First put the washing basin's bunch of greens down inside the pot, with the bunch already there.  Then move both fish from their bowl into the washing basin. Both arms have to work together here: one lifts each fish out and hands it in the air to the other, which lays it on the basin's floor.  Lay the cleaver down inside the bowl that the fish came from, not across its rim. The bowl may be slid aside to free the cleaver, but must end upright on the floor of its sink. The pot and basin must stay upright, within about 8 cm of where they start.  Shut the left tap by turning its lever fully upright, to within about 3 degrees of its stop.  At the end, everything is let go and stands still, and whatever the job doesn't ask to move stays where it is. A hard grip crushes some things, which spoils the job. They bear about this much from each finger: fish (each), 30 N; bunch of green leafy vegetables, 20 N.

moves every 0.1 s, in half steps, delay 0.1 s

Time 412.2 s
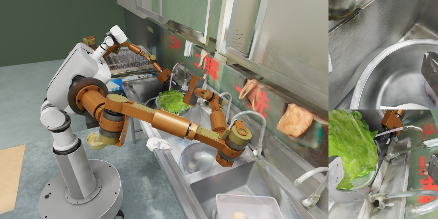C534 R535642511477538590535417544060e553620362 L528700639569559458447501415060e404617678

L501506496
hold
hold
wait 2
R506512502e499506502
R516544504494504500500e500510506
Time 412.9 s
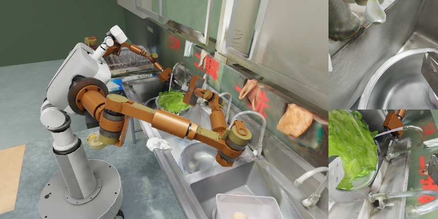C534 R535642511477538590535417544060e553621362 L529701639568559457446500416060e405620677

R530586505486510499500e499516513
R542626504480514496500e499522519
R546662497474516494500e499528523
R548688487469516492500e498532527
R549704474468514489500e496536531
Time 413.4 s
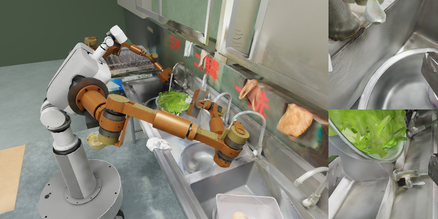C534 R547678511491556582538426555060e553627367 L529701639568559457446500416060e405620677

R546710460467514487500e495538530
R540710447465512484500e495540530
R533700438469508481500e493540529
R528686429471506482500e492538527
R522664429473502481500e490536524
